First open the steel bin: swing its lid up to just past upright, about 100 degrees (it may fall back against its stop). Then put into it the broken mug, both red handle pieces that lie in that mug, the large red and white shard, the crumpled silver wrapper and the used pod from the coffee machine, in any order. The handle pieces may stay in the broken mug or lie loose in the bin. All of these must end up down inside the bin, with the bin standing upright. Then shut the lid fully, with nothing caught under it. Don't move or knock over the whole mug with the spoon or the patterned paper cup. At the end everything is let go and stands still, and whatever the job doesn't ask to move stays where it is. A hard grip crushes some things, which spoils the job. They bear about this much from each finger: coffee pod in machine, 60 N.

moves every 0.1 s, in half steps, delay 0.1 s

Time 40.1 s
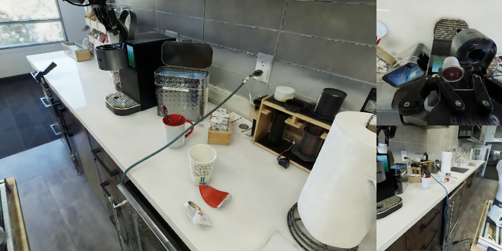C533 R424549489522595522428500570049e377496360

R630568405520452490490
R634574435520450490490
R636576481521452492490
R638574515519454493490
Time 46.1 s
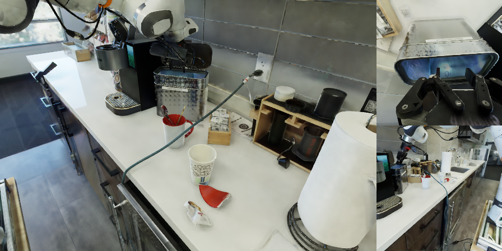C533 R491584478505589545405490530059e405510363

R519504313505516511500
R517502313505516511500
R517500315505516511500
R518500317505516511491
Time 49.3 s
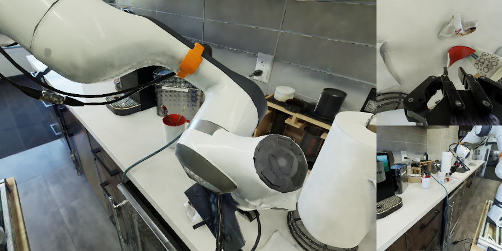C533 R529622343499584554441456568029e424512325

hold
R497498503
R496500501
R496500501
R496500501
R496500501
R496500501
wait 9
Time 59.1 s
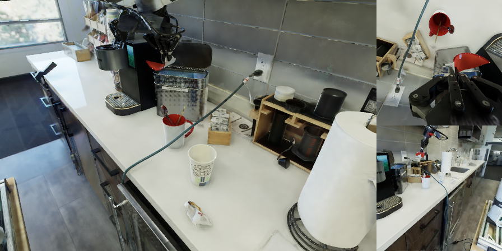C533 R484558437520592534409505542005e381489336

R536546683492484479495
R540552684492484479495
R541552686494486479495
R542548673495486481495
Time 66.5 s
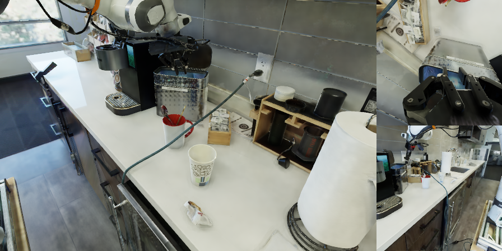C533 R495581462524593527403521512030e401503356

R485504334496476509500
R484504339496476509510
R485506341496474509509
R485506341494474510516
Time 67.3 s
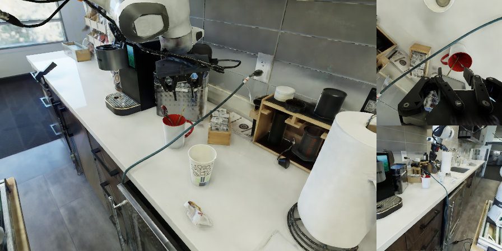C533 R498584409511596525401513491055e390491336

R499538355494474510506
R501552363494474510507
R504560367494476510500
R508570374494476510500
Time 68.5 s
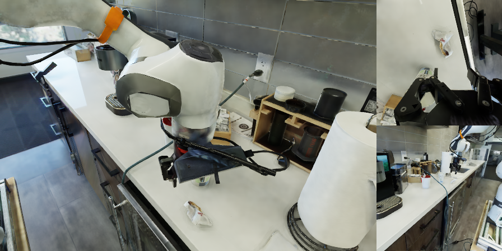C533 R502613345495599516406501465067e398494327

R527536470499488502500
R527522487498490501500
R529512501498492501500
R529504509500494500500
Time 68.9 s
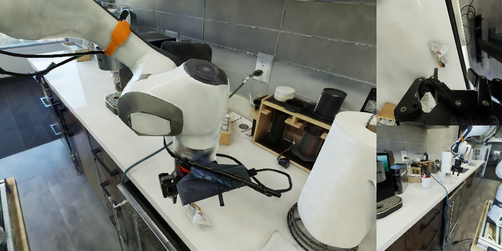C533 R502618338494599515407500463067e402495326

R527502509500494500500
R525502510500494500500
R525504510500494500500
R522504511
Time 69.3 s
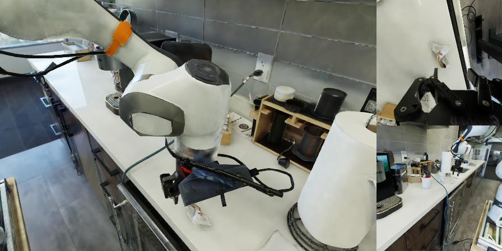C533 R503618338494599515407500462067e402496326

R515504509
R507504502
hold
R495498497
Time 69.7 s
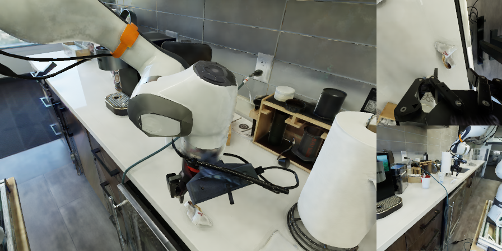C533 R506619340494599515408500461067e405497327

R493494498
R494494500
R494496502
R496496501
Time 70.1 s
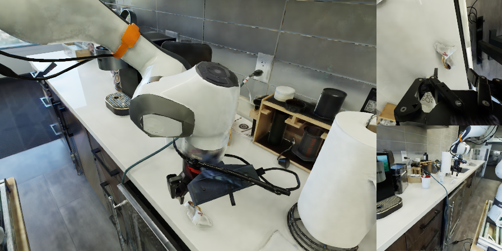C533 R506619339493599515408500460067e405497327

R496496501
R496496501
R496496499
R496496499
R496498499
R496500499
R496502499
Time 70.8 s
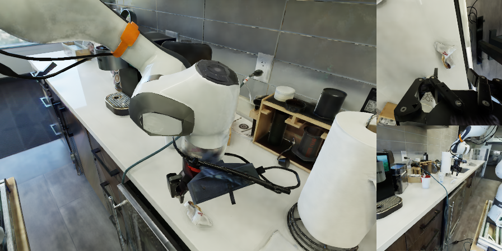C533 R506619340493599515408500460067e405497327

R496502499
R496502499
R496502499
hold
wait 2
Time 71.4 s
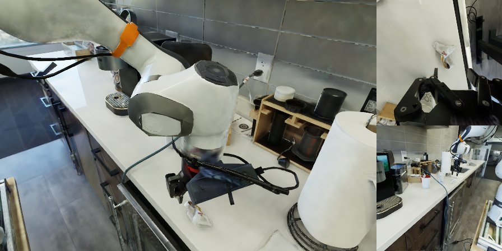C533 R505619340493599515408499460067e405497327

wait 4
R503518503499498498500
R502536506499496498500
R501558510499494498500
R502576516500492500500
R505582517500494500500
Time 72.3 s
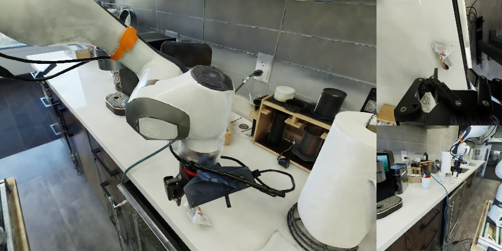C533 R504622340493599514409500460067e405497327

R507582519
R508568516
R510554516
R512534513
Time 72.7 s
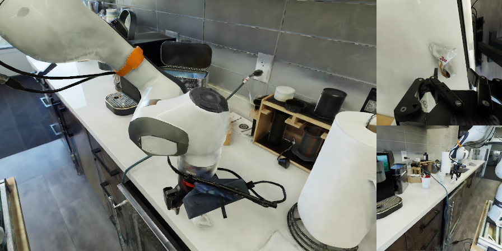C533 R503632341492599513409498458067e410500328

R512520513
R511512511503498497460
R511510511503498497460
R509510512504498499460
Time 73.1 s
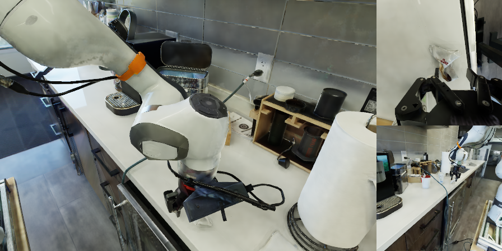C533 R503634341493599513409499458058e411501328

R506510509502500499460
R508506506502500499460
R507502502500500500466
R504502501500500500469
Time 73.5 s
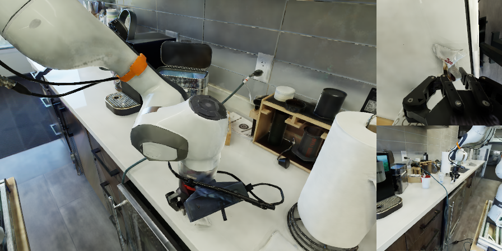C533 R504635342493599514410500457031e412501328

R504502499500500500470
R504502499500500500470
hold
hold
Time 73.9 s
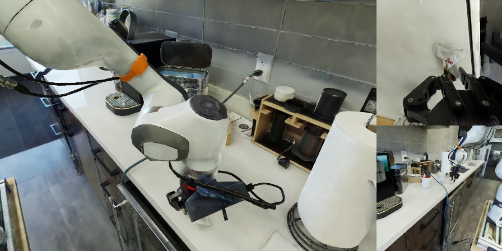C533 R504635343493599514410500457030e412502328

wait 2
R498482499
R498464499
R498442499
R493424498
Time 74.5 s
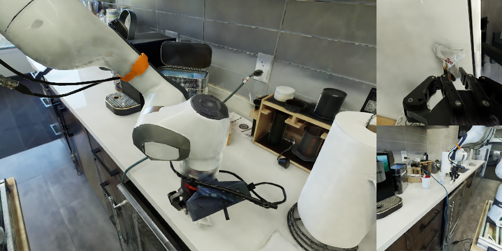C533 R505635343494599514410501457030e412501328

R489420499
R487426497
R482446496
R482464494
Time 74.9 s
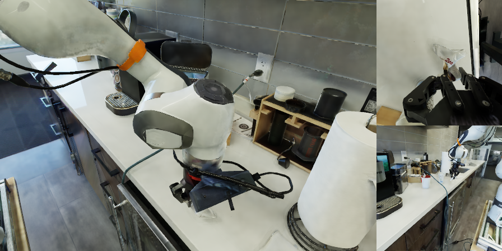C533 R507627343495599515410502457030e409500328

R482476494
R481480493
R481482493
R481482493
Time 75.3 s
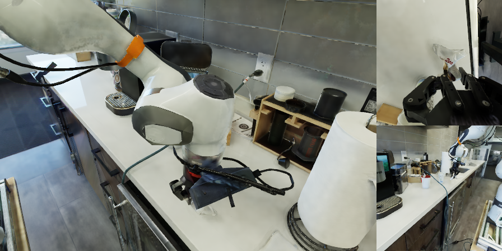C533 R506625343494599516410502457030e408499328

R484482494
R488484495
R489490497
R491498498
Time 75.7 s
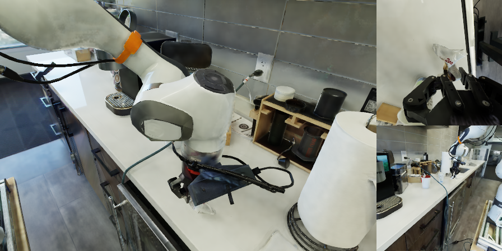C533 R505623343493599515410500457030e407498328

R493504498
R498506499
R502504499
R504502499
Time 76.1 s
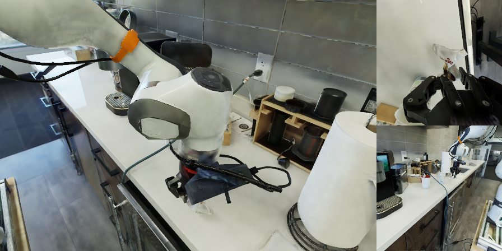C533 R504623342493599514410500457030e406497327

R504502501
R504502501
R504502501
R504502501
R504502501
R504502501
R504502501
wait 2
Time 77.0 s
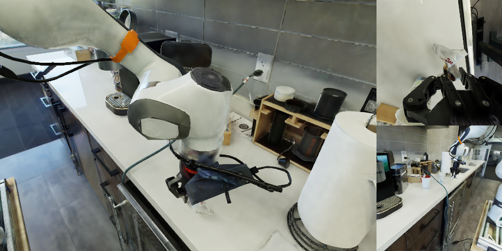C533 R504623342493599514410500457030e405497328

hold
R493486514502502501490
R487468530504506501490
R472434559506512500490
R459402585510516499490
R439376607513520501490
R428362618515522500490
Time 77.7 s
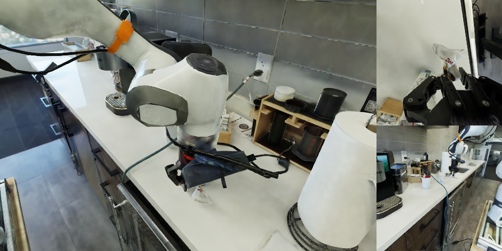C533 R503616350496599515408502462030e401495328

R426364625516522500490
R426370627517522502490
R434384633517522502490
R442396640515522502490
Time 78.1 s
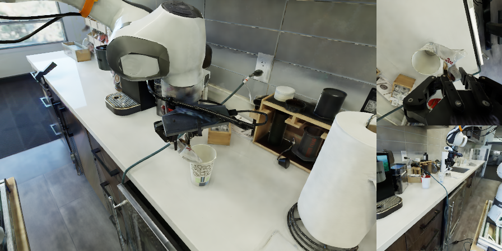C533 R496597369500598521404506472030e388490329

R452408647515522502490
R458416654515520502490
R470422659515520500490
R483424664515520500490
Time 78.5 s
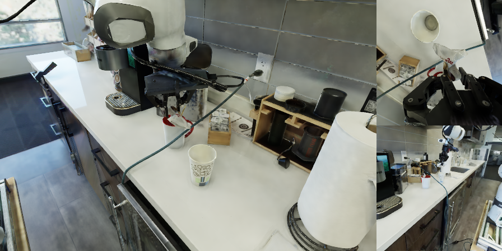C533 R489584391504596527402509482030e380488330

R491432670514520498490
R498438672514518498490
R504452677514518498490
R508464678512518499490
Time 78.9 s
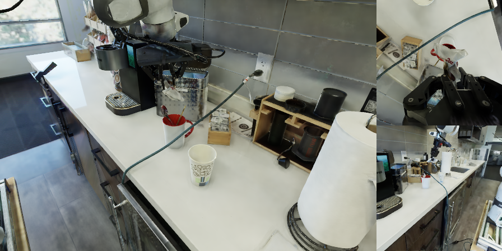C533 R485573415509594532401512492029e380488333

R510478679510518499490
R511486681508518500490
R510496686508518500490
R510504688508518500490
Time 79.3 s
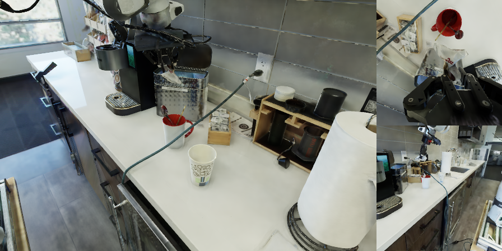C533 R483569441514592536401514502029e385491339

R509516688508516500490
R510524688508516500490
R511528681506516500490
R513530674507516502490
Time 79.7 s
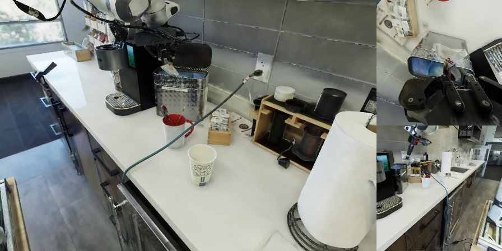C533 R481571466518591538402515510029e394497350

R518532646505514503490
R524534620501512504490
R529550579494508508490
R529564548487504512490
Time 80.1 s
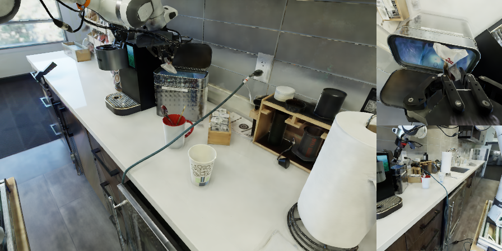C533 R479577487519590539402514516029e401507362

R528574526483502515490
R527580516484502517490
R522582513486502518490
R518584512487502520490
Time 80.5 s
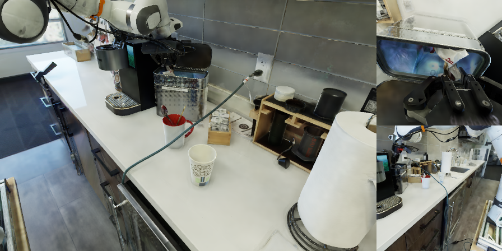C533 R480589490513594532402508516029e406516369

R512584513489502522490
R508582514490502523490
R503578518492504525490
R499572519495504526490
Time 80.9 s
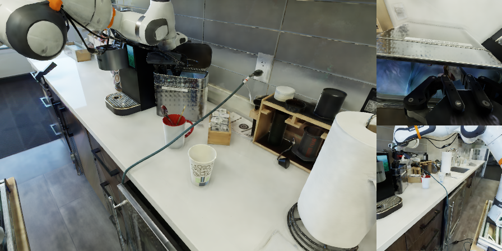C533 R481602490506597525401501517029e410525374

R499556521496504524490
R499542519499504521490
R501520518502504516526
R502504514503502512526
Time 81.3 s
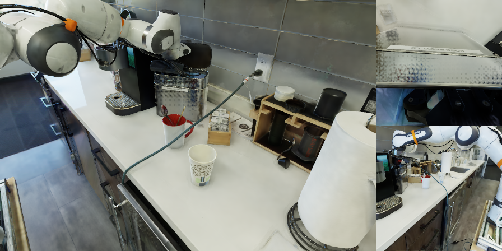C533 R481612491498598522402494518028e413534378

R501494510503502510526
R498490507503502510519
R498490507502502508509
R497494505502502508500
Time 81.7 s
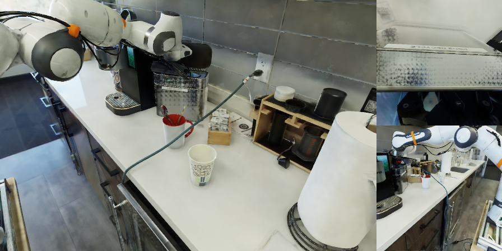C533 R481613492497597522402493519055e414537379

R500494506502500506500
R502496506
R503496503
R503498503
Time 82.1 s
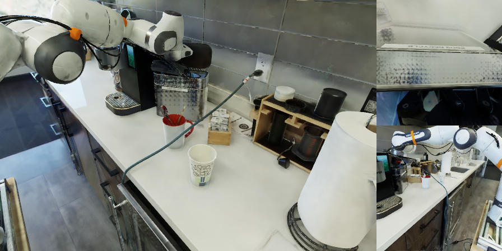C533 R480612493494597523402490519055e414538380

hold
hold
hold
hold
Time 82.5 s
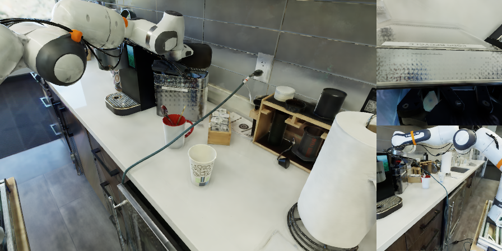C533 R481612493494597523403489520055e415539380

hold
hold
hold
hold
hold
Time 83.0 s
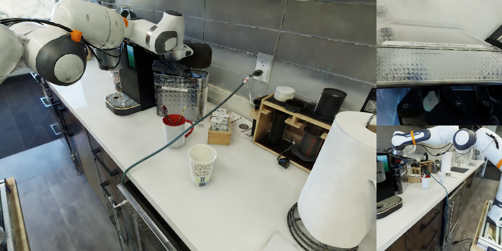C533 R481612493494597523402489519055e415539380

hold
hold
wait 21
R505480497502500493500
R509458494503498489500
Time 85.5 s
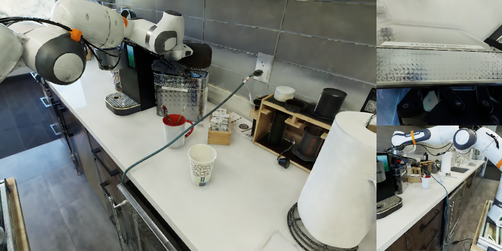C533 R480612493494597523402489519055e414538380

R510426491507498480500
R510402489507496473500
R507388486509496471500
R502386483509496471500
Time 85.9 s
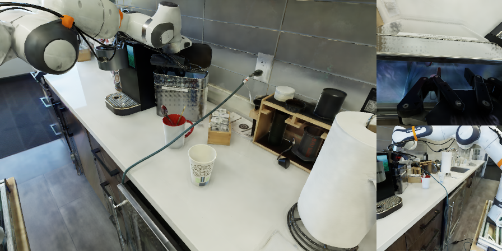C533 R482602494502596527402497518055e412531377

R497394482509498473500
R497406482510498475500
R485426473511514487500
R474442465512530499500
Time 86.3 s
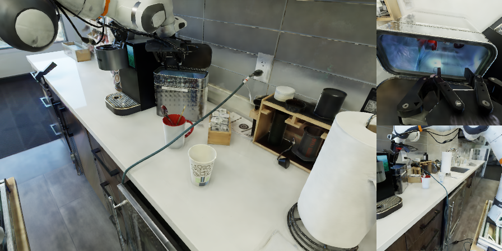C533 R483584492513593533402507518055e407518371

R461454454512550513500
R451458447514562523500
R447458448518568528500
R447456450518572528500
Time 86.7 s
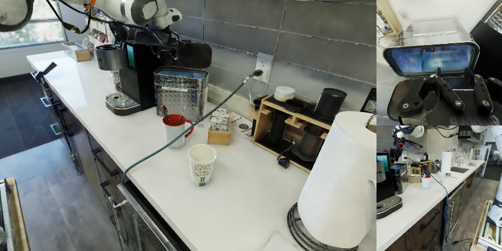C533 R479577486515592535408500540055e401508364

R457454462520572530505
R468454473522574529505
R496454499526572526515
R521454523528572526511
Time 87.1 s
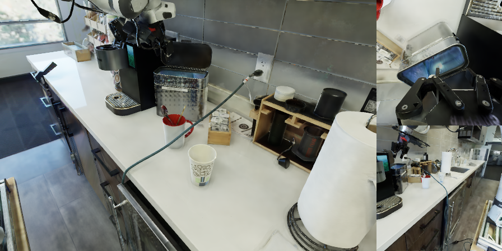C533 R474569480516591538430483569061e395501358

R544458550530572521517
R559464573534572518509
R565470590535572516511
R566478602537572513500
